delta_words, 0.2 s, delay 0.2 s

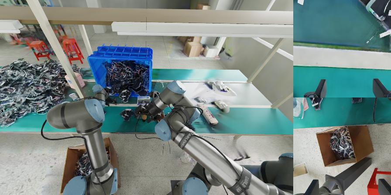R -23 595 400, -55 84 0, 84 55 0, 87. L -340 912 792, 17 94 28, 98 -19 7, 72. Camera 967, 1 71 70, 100 -1 0

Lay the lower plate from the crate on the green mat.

R right 0 open 1 L right 110 up 1 away 65 tipaway 6 ccw 1 tipright 10 close 1
